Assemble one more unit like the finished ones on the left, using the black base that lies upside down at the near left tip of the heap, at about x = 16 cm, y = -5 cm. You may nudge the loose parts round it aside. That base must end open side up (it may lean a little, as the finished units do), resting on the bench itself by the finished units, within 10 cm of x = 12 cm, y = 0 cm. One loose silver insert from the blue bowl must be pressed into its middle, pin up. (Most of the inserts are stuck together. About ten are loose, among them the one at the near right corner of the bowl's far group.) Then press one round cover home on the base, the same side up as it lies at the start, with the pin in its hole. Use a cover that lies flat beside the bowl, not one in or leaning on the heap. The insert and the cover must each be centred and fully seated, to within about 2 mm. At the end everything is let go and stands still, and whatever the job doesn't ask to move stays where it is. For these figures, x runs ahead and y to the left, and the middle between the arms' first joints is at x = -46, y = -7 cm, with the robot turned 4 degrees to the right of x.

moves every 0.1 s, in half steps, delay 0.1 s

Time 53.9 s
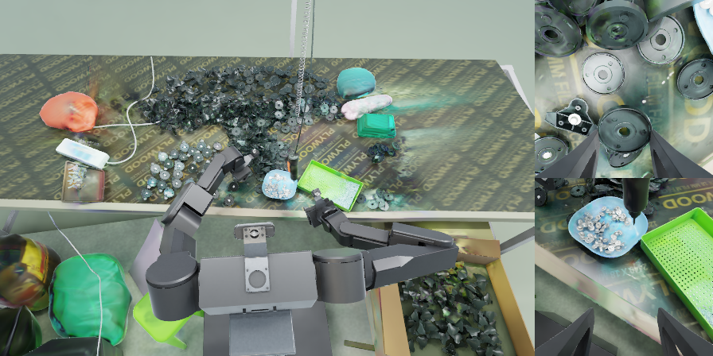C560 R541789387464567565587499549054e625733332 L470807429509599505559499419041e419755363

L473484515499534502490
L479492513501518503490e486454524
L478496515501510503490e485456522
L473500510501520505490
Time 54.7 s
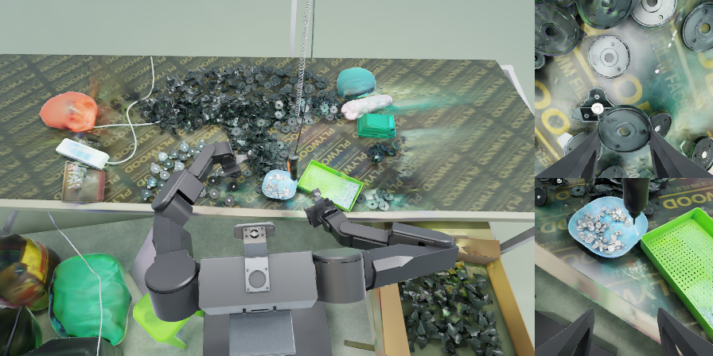C560 R541789387464567565587499549054e625733332 L463806431511599502531498405041e415743369

L495506509e503480511
L494508506
L499504506
L500500504
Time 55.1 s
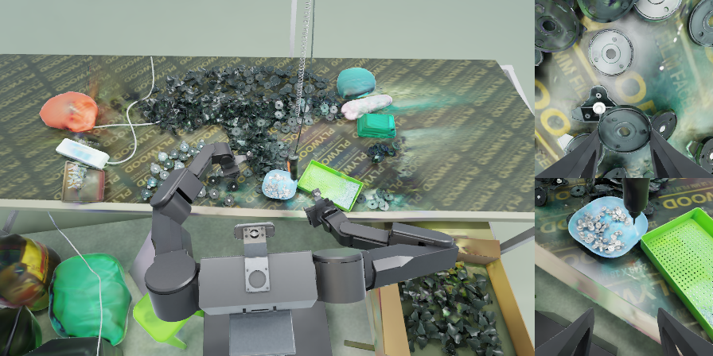C560 R541789387464567565587499549054e625733332 L462808431511599502531499405041e414741370

L502496504
L504496505
L504496505
L504496505
L504494505
L504494505
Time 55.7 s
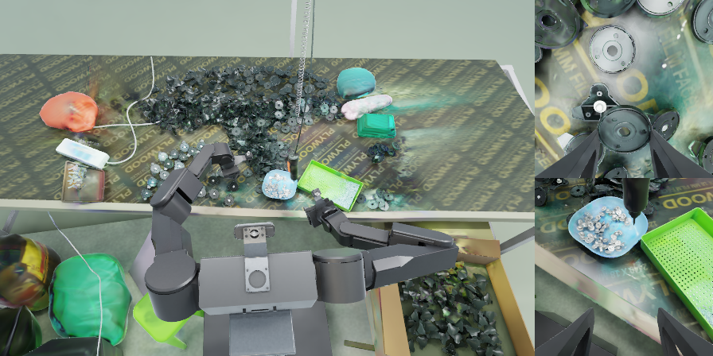C560 R541789387464567565587499549054e625733332 L462808431511599502531499405041e414741370

L503496502
L502500501
hold
hold
L504500500
L504500500
L504500500
L504498500
L504498500
L504498500
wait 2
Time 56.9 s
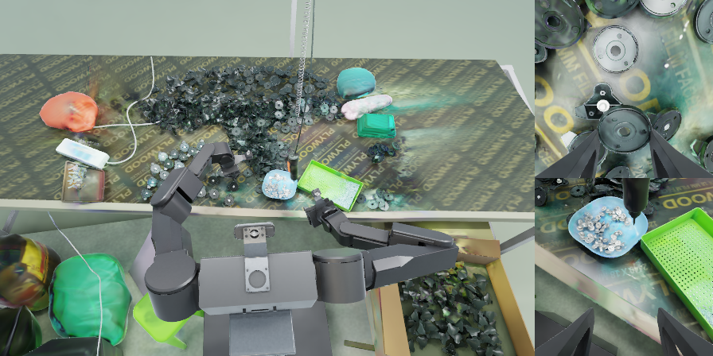C560 R541789387464567565587499549054e625733332 L462807432510599503531499405041e415741370

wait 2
L501506510
L501512522
L497510517
L493510512
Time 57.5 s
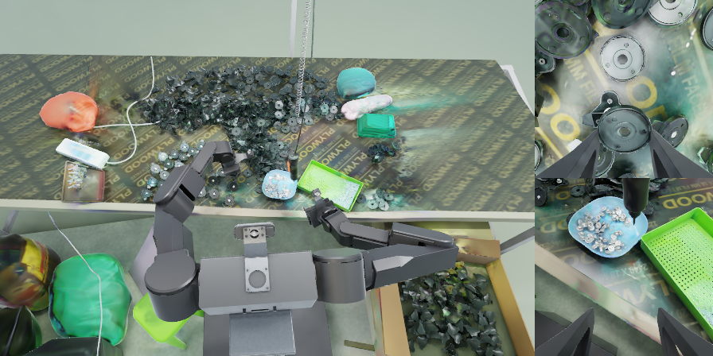C560 R541789387464567565587499549054e625733332 L463808435511599503530500405041e418739372

L490514510
L492514514
L495510513
L494512506
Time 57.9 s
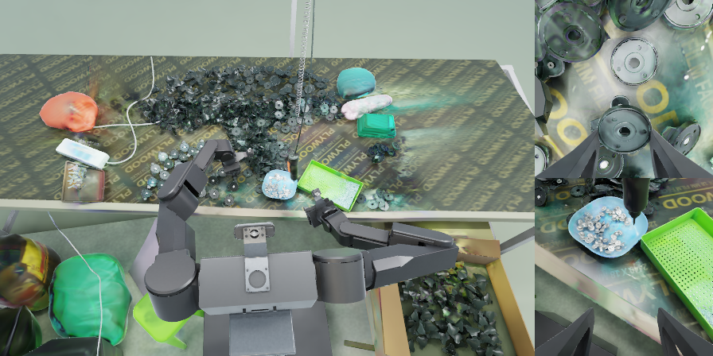C560 R541789387464567565587499549054e625733332 L463810437511599503530500405041e421737374

L491518499
L493520496
L496514495
L498508496
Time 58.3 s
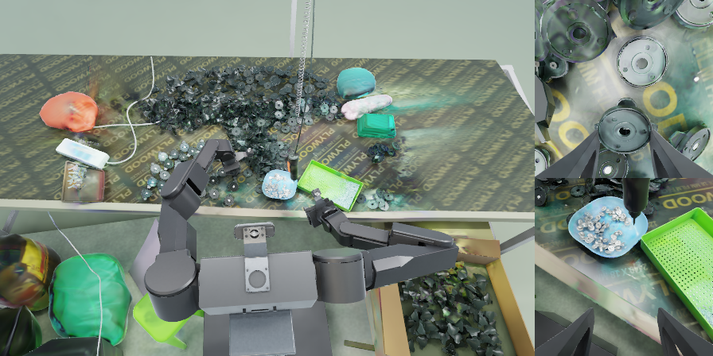C560 R541789387464567565587499549054e625733332 L462812438511599503531500405041e423736375

L496506495
L495506497
L498506496
L496506495
L498506496
L498506496
L498506496
L497504498
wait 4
L499506497
L499512495
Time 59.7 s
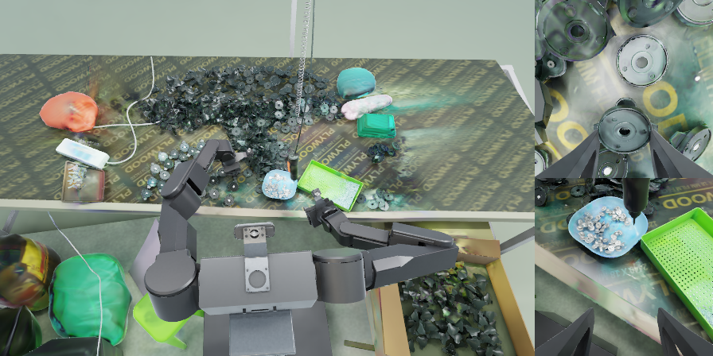C560 R541789387464567565587499549054e625733332 L462812438510599503531500405041e424736375

L499512495
L499516495
L499518495
L501518494
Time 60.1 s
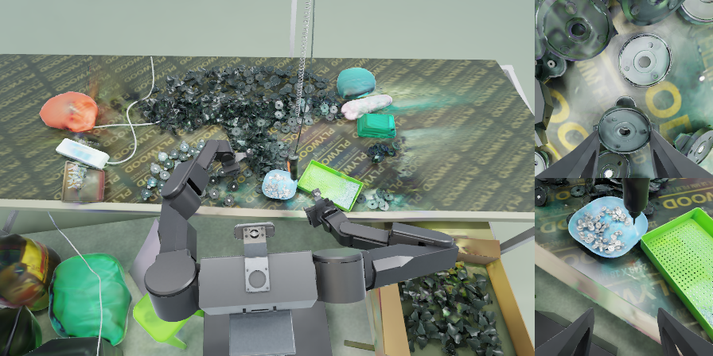C560 R541789387464567565587499549054e625733332 L461813438510599504531501405041e424736375

L505520487496500502490
L501526478494500503490
L497542466492500502490
L491558456489500503490
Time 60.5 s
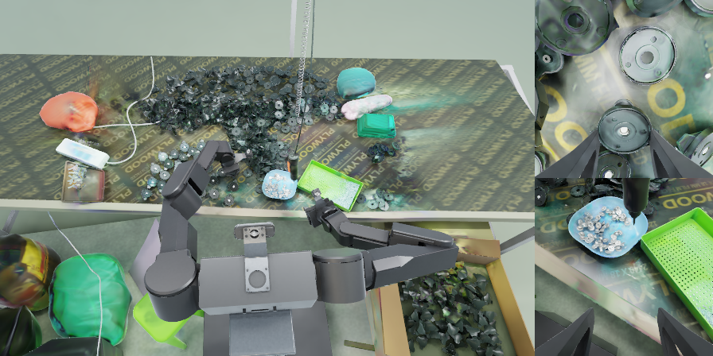C560 R541789387464567565587499549054e625733332 L461814438509600504532501405041e424736375

L487568446486500504490
L482578439485498505490
L482578439485500505490
L487576439484500504490
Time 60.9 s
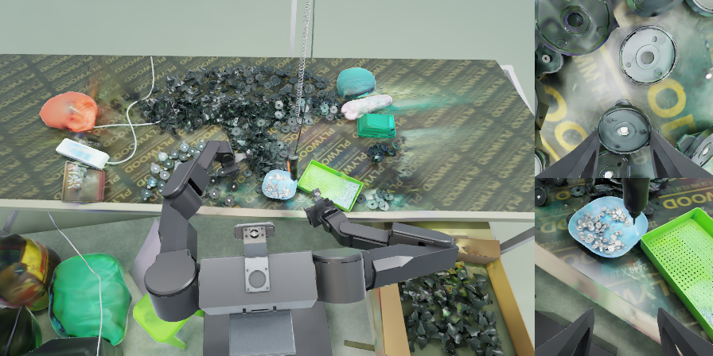C560 R541789387464567565587499549054e625733332 L461814438508600504532501405041e424736375

L484576440484500504490
L484576440484498504490
L489556455487498502490
L500536472492500498490
L507520483495500497490
L507506495498500496490
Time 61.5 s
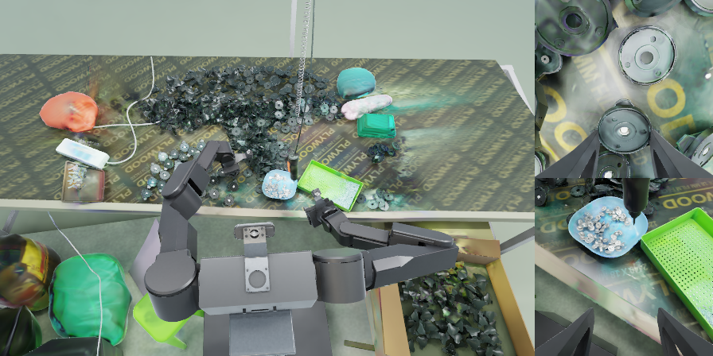C560 R541789387464567565587499549054e625733332 L461814438509600504531501405041e424736375

L507494495
L507484495
L508486498
L507492500
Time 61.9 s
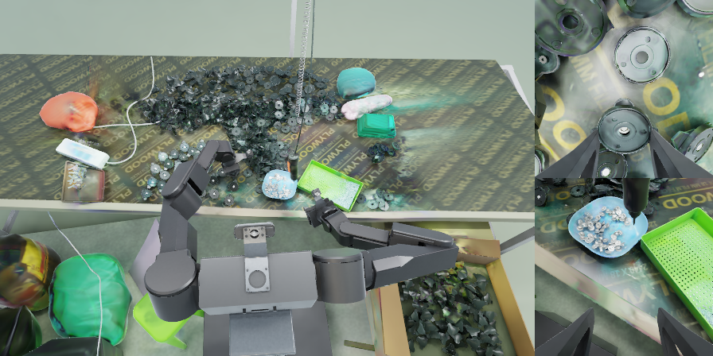C560 R541789387464567565587499549054e625733332 L462813438509600503531500405041e424736375

hold
hold
hold
L497502498
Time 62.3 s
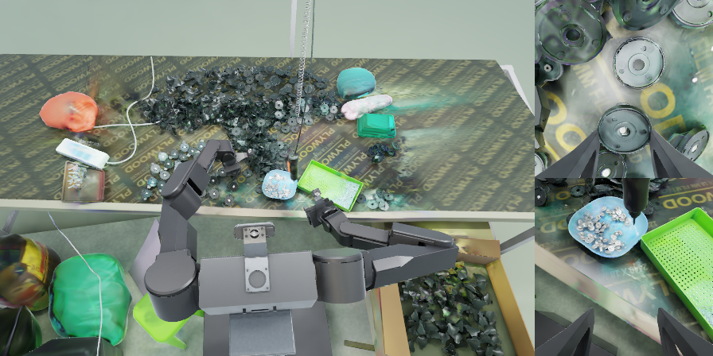C560 R541789387464567565587499549054e625733332 L463812438510599503530500405041e424736375

L499504497
L502504497
hold
hold
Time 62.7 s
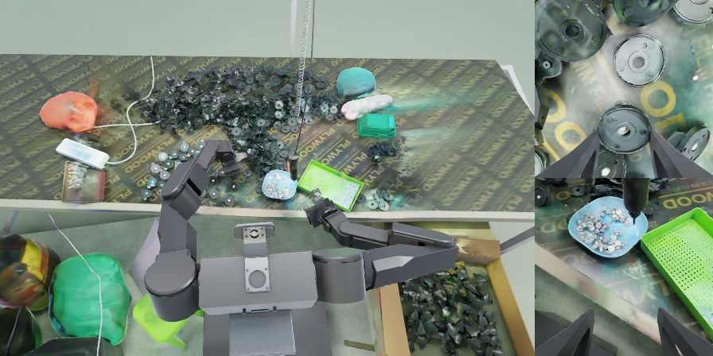C560 R541789387464567565587499549054e625733332 L462812437510599503531499405041e423736375

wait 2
L496498500
L491498499
L491502499
L496508500
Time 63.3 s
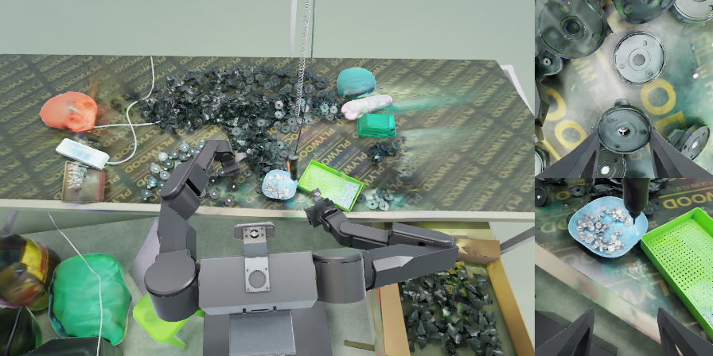C560 R541789387464567565587499549054e625733332 L461812437510599503531499405041e423736375

L500510500
L500510500
L498508499
L499506497
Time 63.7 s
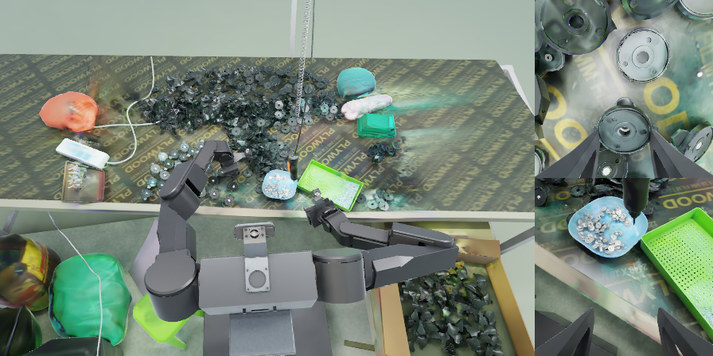C560 R541789387464567565587499549054e625733332 L461813438512599503532499405041e423736375

L503504499
L504504498
L503504499
L503504499
L504502498
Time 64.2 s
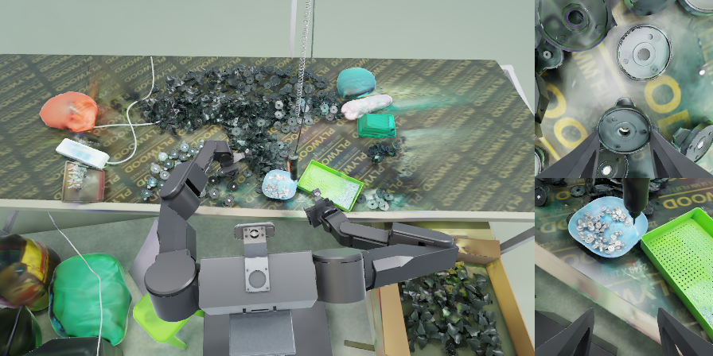C560 R541789387464567565587499549054e625733332 L460813438511599503532499405041e423736375

L507500500
L509500501
L507500500
hold
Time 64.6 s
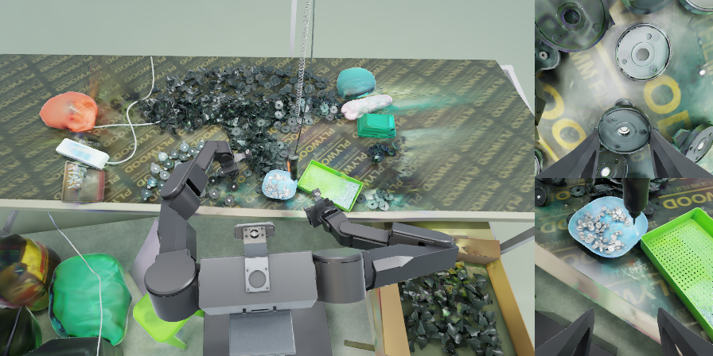C560 R541789387464567565587499549054e625733332 L461814437511599503531499405041e423736375

hold
hold
L499502502
L499504502
L498504499
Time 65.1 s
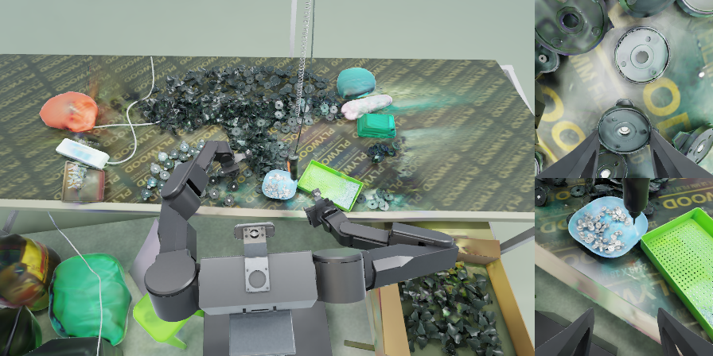C560 R541789387464567565587499549054e625733332 L461814437511599503531499405041e423737375

L497504501
L497514494499500502490
L492520486497498505490
L485540470493500505490
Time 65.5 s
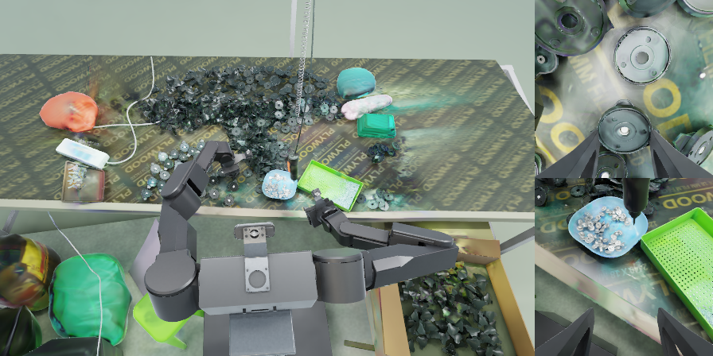C560 R541789387464567565587499549054e625733332 L461814438510599503531500405041e424737375

L481558457488500505490
L474574446486498508490
L468588435483498509490
L471582437484498507490
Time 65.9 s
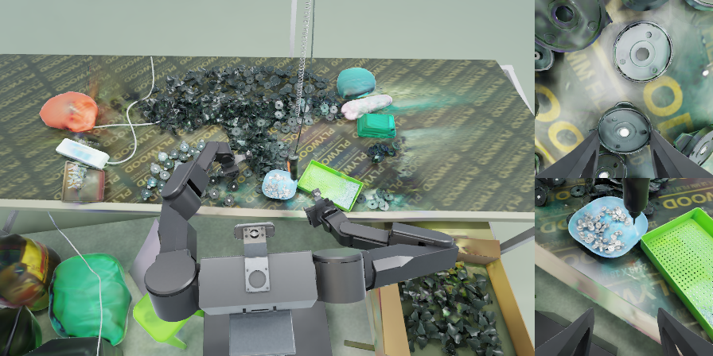C560 R541789387464567565587499549054e625733332 L460815437509600503531500405042e424737375

L471582437484498507490
L477580436483498506490
L476580438484498507490
L486556457489498503490
L494532474493500500490
L502514489497500498490
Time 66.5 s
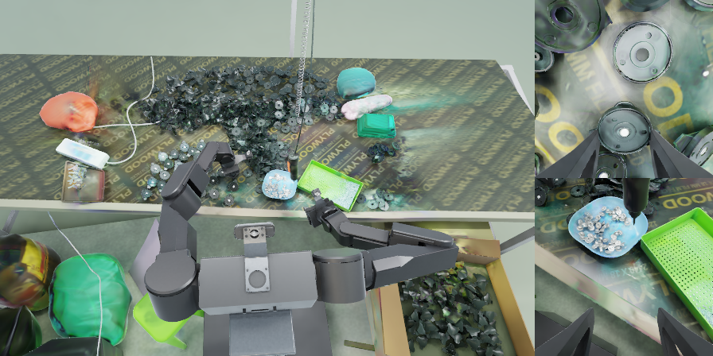C560 R541789387464567565587499549054e625733332 L461815437509600503531500405042e424737375

L507496504500500496490
L501486503
L501478503
L500480504
L501486505
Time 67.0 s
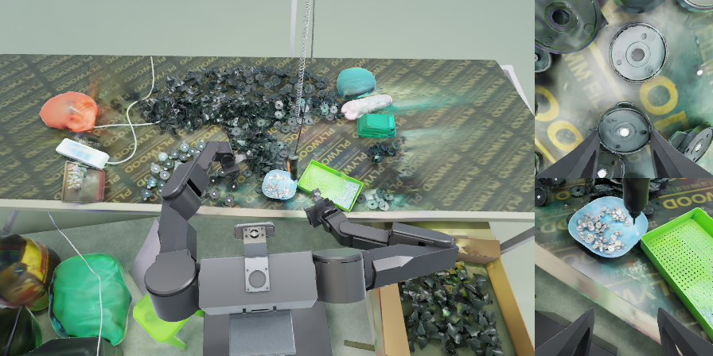C560 R541789387464567565587499549054e625733332 L461814437508600502530499405042e424737375

L494490506
L493492505
L493492505
L493492505
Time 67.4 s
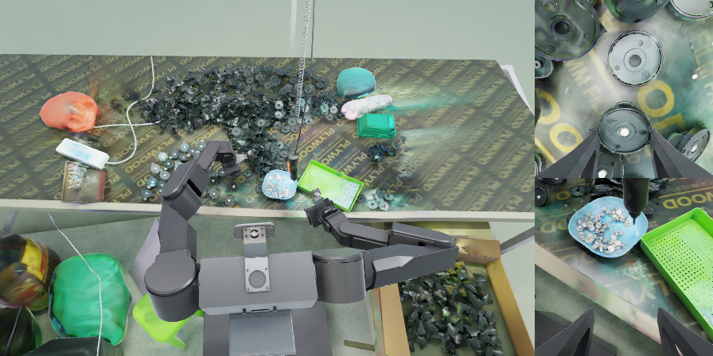C560 R541789387464567565587499549054e625733332 L462813437509600502530499405042e424737375

L491494504
L493496505
L496496502
hold
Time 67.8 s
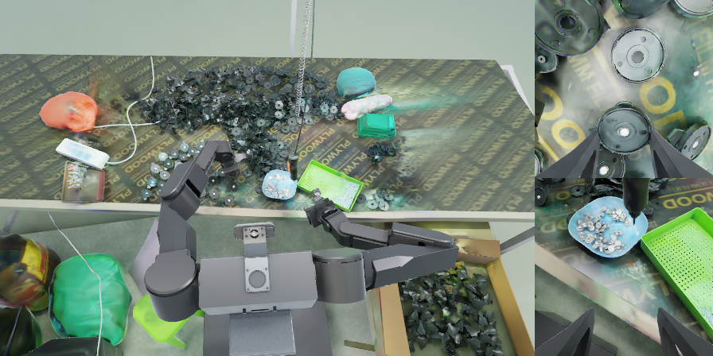C560 R541789387464567565587499549054e625733332 L461813437510599502530499405042e423737375

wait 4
L502506501
L500512500
L498516499
L499514497
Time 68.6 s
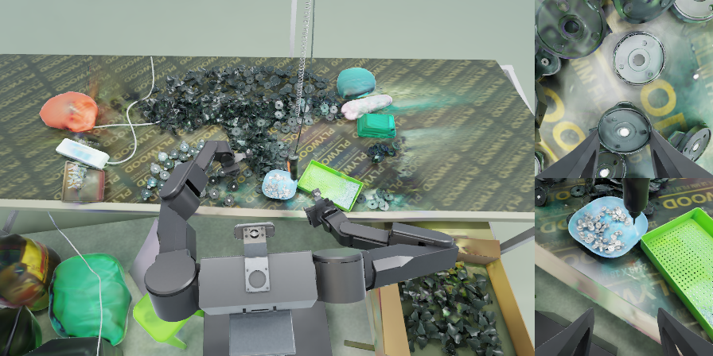C560 R541789387464567565587499549054e625733332 L461813437512599503531499405041e423737375

L499510497
L505506499
L504506498
L506506497
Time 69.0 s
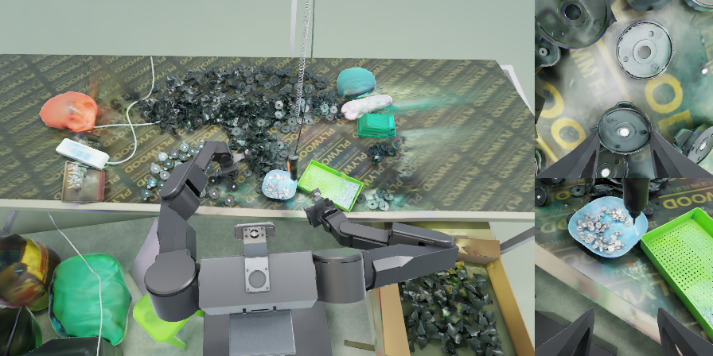C560 R541789387464567565587499549054e625733332 L460814437511599503532499405041e423737375

L508506498
L510504499
L510502499
L504502498
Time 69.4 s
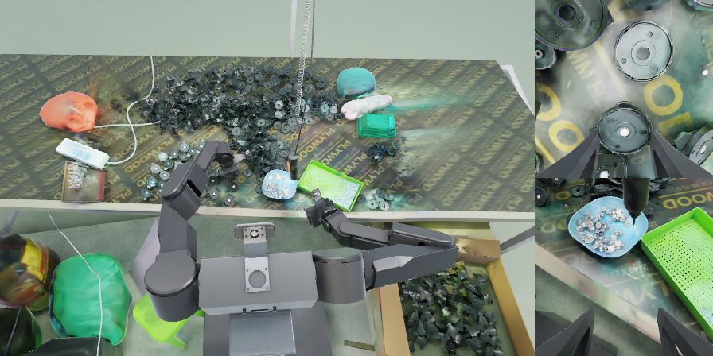C560 R541789387464567565587499549054e625733332 L461815437510599503532499405041e423737375

hold
hold
L500498500500500500518
L500500500500500500518
